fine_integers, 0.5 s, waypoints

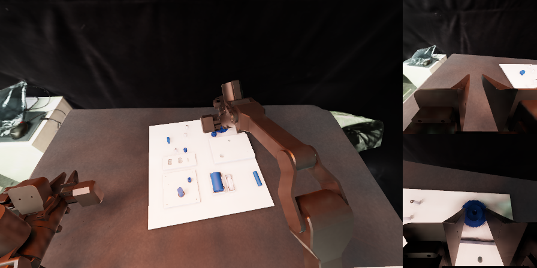R 595 -118 43, 58 13 -81, 21 -98 0, 37. L 340 313 138, 93 18 -31, 19 -98 0, 23. Camera 164 -24 556, 59 -2 -81, -2 -100 1
59456,-11845,4263,-29080,-3133,-9489,3661,34022,31302,13826,-24425,-2255,-17774,2314

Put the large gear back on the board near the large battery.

59463,-11829,5037,-29032,-3124,-9551,3354,34016,31315,13798,-24442,-2239,-17744,2307
